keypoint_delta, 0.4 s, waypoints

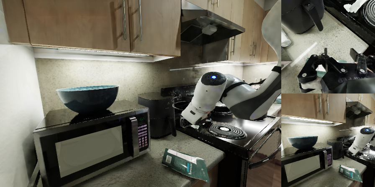R 263 291 577, 6 81 58, 97 7 -21, 69. Camera 446, -1 14 99, 100 4 0

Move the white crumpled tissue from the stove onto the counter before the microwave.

R578483651513526466475539406
